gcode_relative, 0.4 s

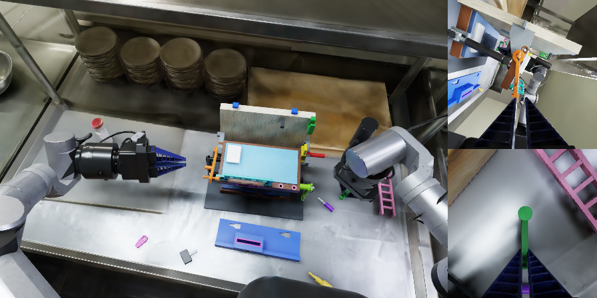R 503 -228 14, 16 -11 -98, -61 -79 -1, 10. L 430 222 183, 26 -96 -9, 40 2 92, 15. Camera 95 54 851, 50 10 -86, 19 -98 0

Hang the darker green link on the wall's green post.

T1 G91 G1 X0.2 Y0.6 Z7.5 A0.1 B-0.1 C0.0 S0.0
T2 G91 G1 X0.0 Y0.0 Z0.0 A0.0 B0.0 C0.0 S14.5
